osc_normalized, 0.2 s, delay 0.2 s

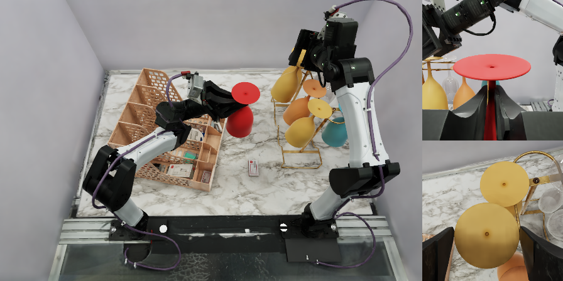R 444 -254 394, 88 0 -47, -9 -98 -18, 76. L 271 -44 407, 0 -89 46, -100 0 1, 10. Camera -167 46 973, 48 0 -88, -1 -100 0

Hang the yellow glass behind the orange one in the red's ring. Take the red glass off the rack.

[-0.002, 0.000, 0.005, 0.009, -0.004, 0.003, 0.19, 0.000, 0.000, 0.000, 0.000, 0.000, 0.000, 1.00]
